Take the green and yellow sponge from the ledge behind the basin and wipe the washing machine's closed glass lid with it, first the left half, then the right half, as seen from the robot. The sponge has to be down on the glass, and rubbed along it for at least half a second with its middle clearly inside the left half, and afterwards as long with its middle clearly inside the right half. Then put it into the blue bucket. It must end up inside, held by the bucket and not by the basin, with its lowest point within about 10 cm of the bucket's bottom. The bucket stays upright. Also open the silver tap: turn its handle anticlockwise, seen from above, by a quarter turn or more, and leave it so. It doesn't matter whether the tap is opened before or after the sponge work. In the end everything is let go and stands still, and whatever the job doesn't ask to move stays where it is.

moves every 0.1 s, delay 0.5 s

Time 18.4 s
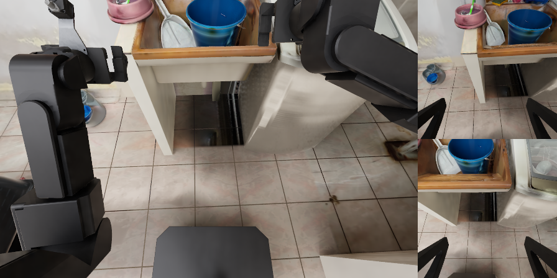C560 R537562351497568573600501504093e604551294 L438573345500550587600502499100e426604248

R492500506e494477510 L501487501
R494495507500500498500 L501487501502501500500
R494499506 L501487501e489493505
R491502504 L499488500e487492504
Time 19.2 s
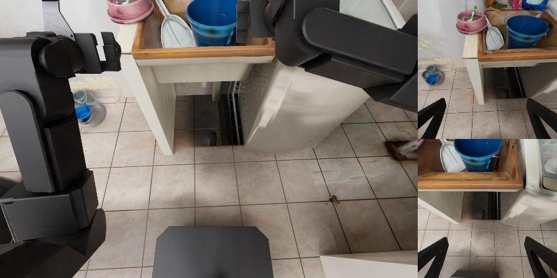C560 R529564355496570571600500505093e596542302 L437566345500549587600499500100e423601251

R501498502 L501492501
R501498502 L500494501
R501497502 L500497500
R500498502
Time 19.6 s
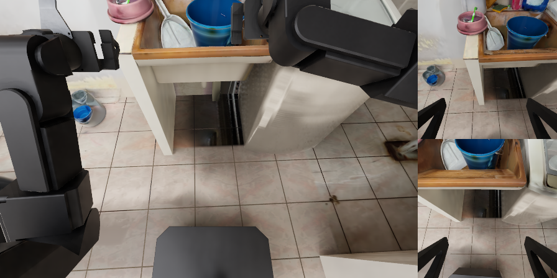C560 R527565356496571570600501505093e595540303 L437565345500549587600500500100e421600252

hold
hold
hold
hold
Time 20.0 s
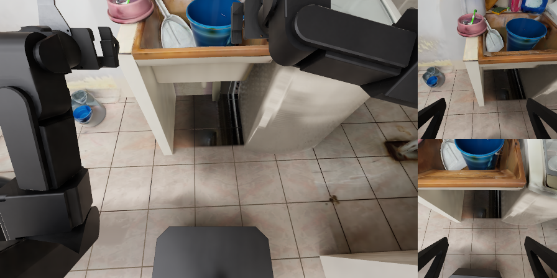C560 R527564356496571570600500505093e595540303 L437564345500548588600501500100e421600253

B505499502
B510498504
B514496506
B518495507
B519494507
B519494507
B519494507
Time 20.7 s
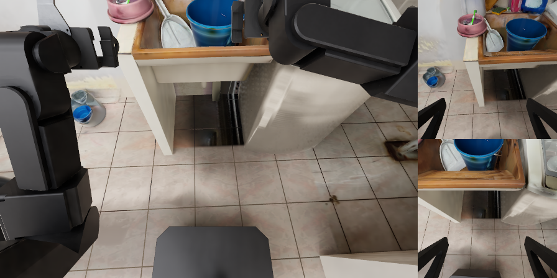C560 R527564356497571571600500505093e594540304 L437564345500548588600501500100e420600253

B519494507
B519494508
B520494508
B520494507
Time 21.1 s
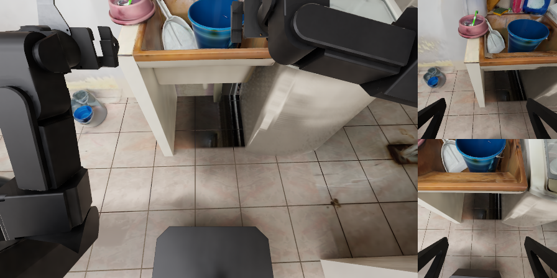C560 R527564356496571571600500505093e594540303 L437564345500548588600501500100e420600253

B520494507
B519493507
B519493508
B519493508
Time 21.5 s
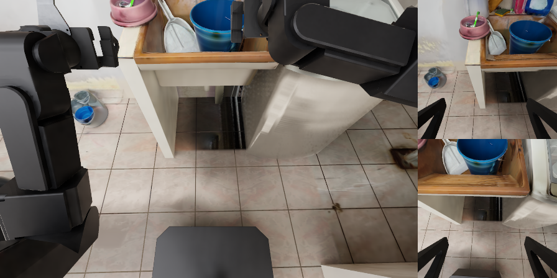C560 R527564356496571571600500505093e594540303 L437564345500548588600501500100e420600253

B519494508
B519494508
B519494507
B519494507
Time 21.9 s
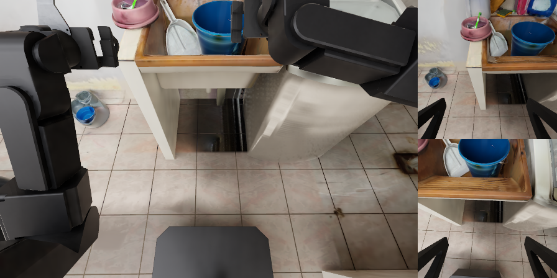C560 R527564356496571571600500505093e594540303 L437564345500548588600501500100e420600253

B520494507
B520494507
B520494507
B519494508
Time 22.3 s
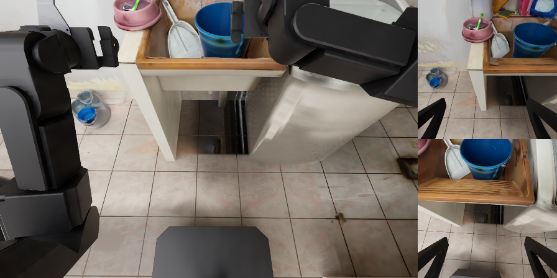C560 R527564356496571571600500505093e594540303 L437564345500548588600501500100e420600253

B519494508
B519494508
B519494508
B519493507
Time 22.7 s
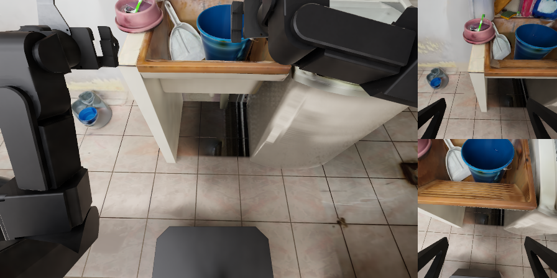C560 R527564356496571571600500505093e594540303 L437564345500548588600501500100e420600253

B519493507
B519493507
B519494507
B520494507
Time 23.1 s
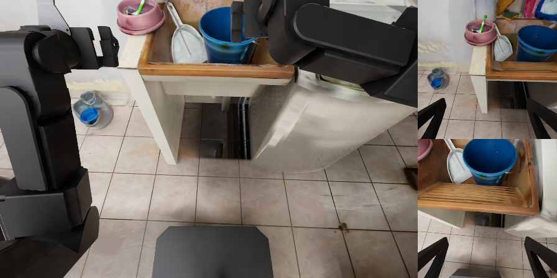C560 R527564356496571571600500505093e594540303 L437564345500548588600501500100e420600253

B520494508
B520494508
B519494508
B519494507
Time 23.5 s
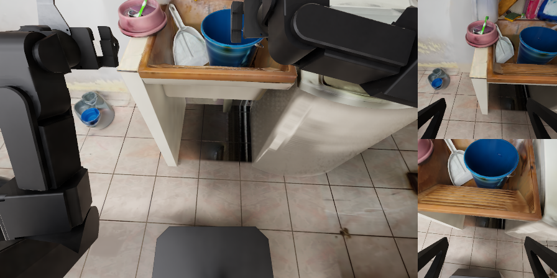C560 R527564356496571571600500505093e594540303 L437564345500548588600501500100e420600253

B519494507
B519493507
B519493507
B519493508
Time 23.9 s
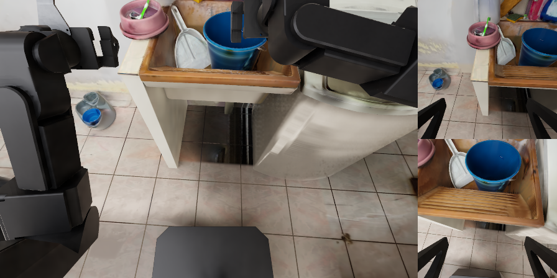C560 R527564356496571571600500505093e594540303 L437564345500548588600501500100e420600253

B519494508
B519494508
B519494507
B519494507
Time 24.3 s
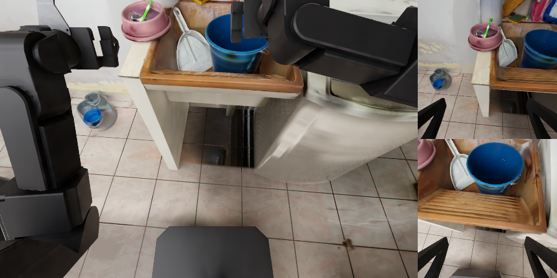C560 R527564356496571571600500505093e594540303 L437564345500548588600501500100e420600253

B519494507
B520494507
B520494507
B520493507
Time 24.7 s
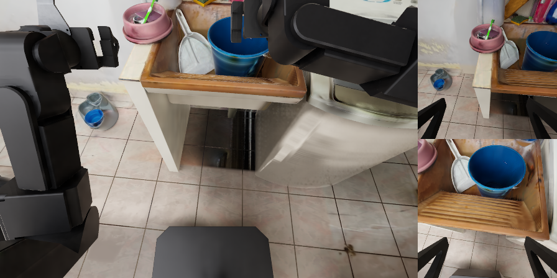C560 R527564356496571571600500505093e594540303 L437564345500548588600501500100e420600253

B519493508
B519493508
B519494508
B519494507
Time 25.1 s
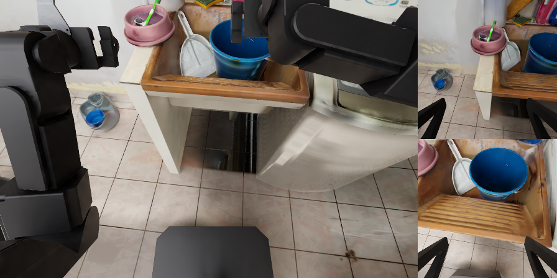C560 R527564356496571571600500505093e594540303 L437564345500548588600501500100e420600253

B519494507
B519494507
B519494508
B519494508
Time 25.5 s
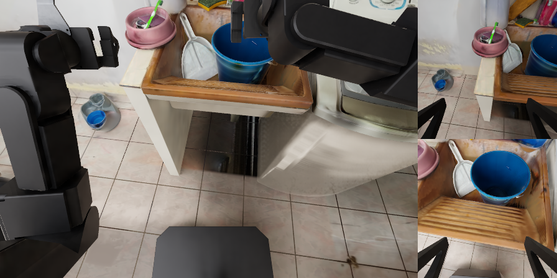C560 R527564356496571571600500505093e594540303 L437564345500548588600501500100e420600253

B519493508
B519493507
B519493507
B519494507
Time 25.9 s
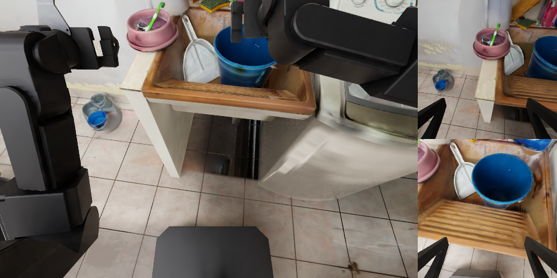C560 R527564356496571571600500505093e594540303 L437564345500548588600501500100e420600253

B519494507
B519494508
B519494508
B520494508
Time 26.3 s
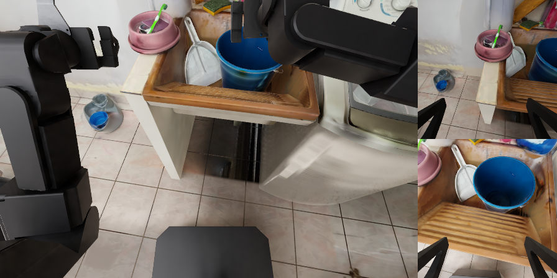C560 R527564356496571571600500505093e594540303 L437564345500548588600501500100e420600253

B520494507
B520493507
B519493507
B519493507
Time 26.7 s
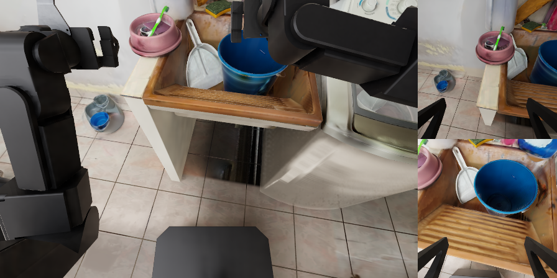C560 R527564356496571571600500505093e594540303 L437564345500548588600501500100e420600253

B519494508
B519494508
B519494508
B519494507
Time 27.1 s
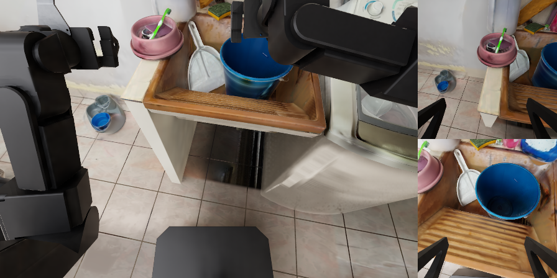C560 R527564356496571571600500505093e594540303 L437564345500548588600501500100e420600253

B519494507
B519493507
B519493507
B519493508
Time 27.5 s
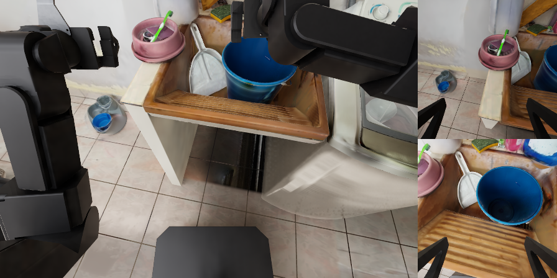C560 R527564356496571571600500505093e594540303 L437564345500548588600501500100e420600253

B519494508
B519494507
B519494507
B519494507
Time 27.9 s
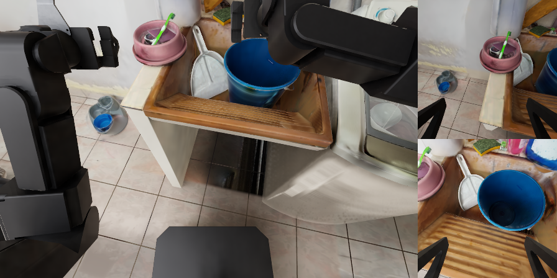C560 R527564356496571571600500505093e594540303 L437564345500548588600501500100e420600253

B519494507
B519494508
B519494508
B519494508
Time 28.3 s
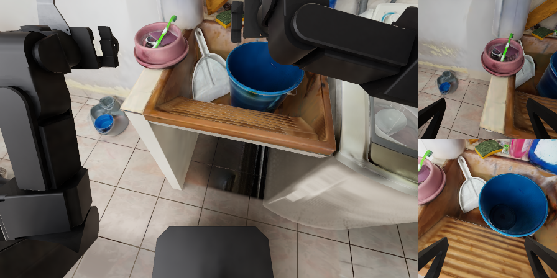C560 R527564356496571571600500505093e594540303 L437564345500548588600501500100e420600253

B519494508
B519494507
B520494507
B520494507
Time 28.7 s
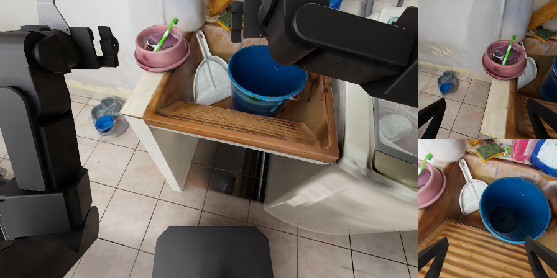C560 R527564356496571571600500505093e594540303 L437564345500548588600501500100e420600253

B520494507
B520495508
B519495508
B519495507
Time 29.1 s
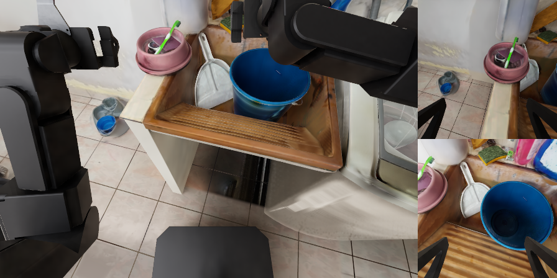C560 R527564356496571571600500505093e594540303 L437564345500548588600501500100e420600253

B519495507
B519495507
B520495507
B520495508
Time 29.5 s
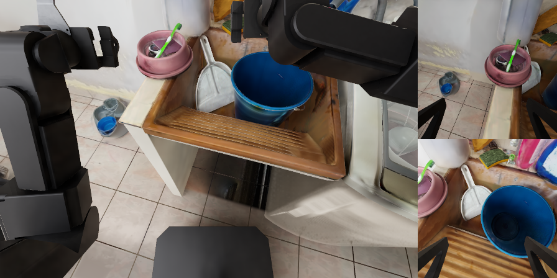C560 R527564356496571571600500505093e594540303 L437564345500548588600501500100e420600253

B520495508
B520495508
B520495507
B519496507
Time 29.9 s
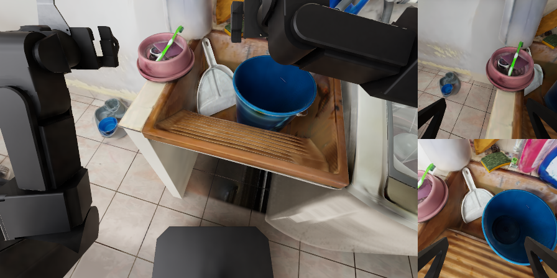C560 R527564356496571571600500505093e594540303 L437564345500548588600501500100e420600253

B519496507
B519496507
B520495508
B520495508
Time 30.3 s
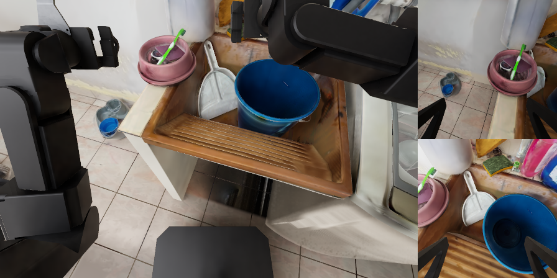C560 R527564356496571571600500505093e594540303 L437564345500548588600501500100e420600253

B520495508
B520495507
B520495507
B519495507
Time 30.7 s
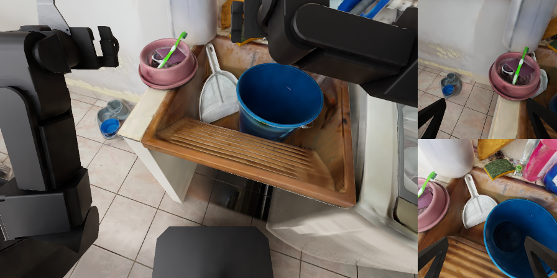C560 R527564356496571571600500505093e594540303 L437564345500548588600501500100e420600253

B519495507
B519495508
B520495508
B520496508
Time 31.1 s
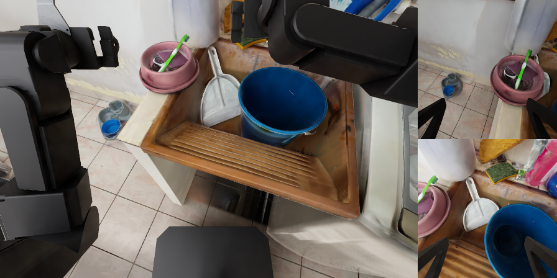C560 R527564356496571571600500505093e594540303 L437564345500548588600501500100e420600253

B520496507
B520496507
B520495507
B520495507
